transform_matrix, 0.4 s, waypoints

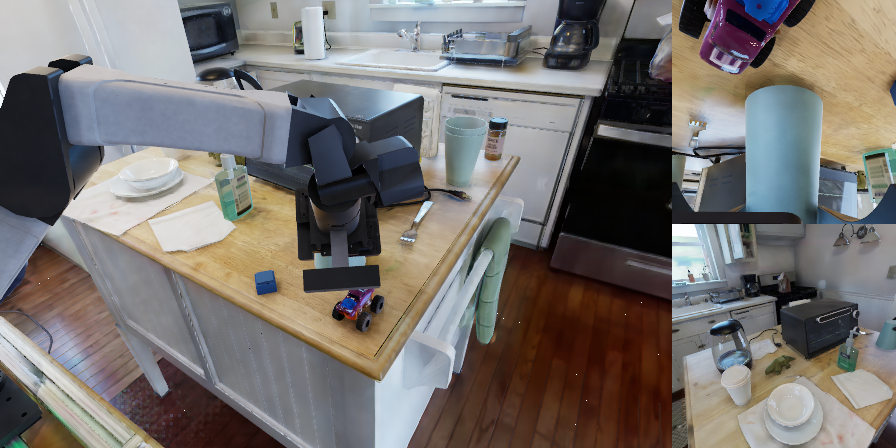R 439 -278 122, 56 34 -76, -54 84 -2, 59. Camera 7 -555 423, 70 46 -54, 52 -85 -5
matrix: -0.631 -0.540 0.557 0.439 -0.419 0.841 0.342 -0.278 -0.653 -0.017 -0.757 0.122; gripper: 0.059

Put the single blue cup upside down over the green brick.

matrix: -0.637 -0.544 0.547 0.438 -0.413 0.839 0.354 -0.272 -0.651 -0.001 -0.759 0.108; gripper: 0.040
